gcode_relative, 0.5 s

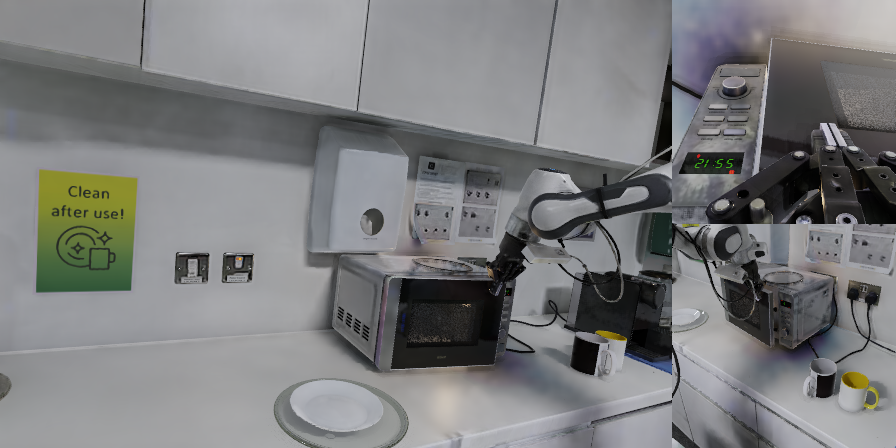R 607 44 233, 33 -2 -94, 7 100 0, 0. Camera -121 975 474, 86 -50 -10, -49 -87 11

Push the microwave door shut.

G91 G1 X33.8 Y-8.0 Z-1.1 A-0.1 B0.2 C-0.7 S0.0
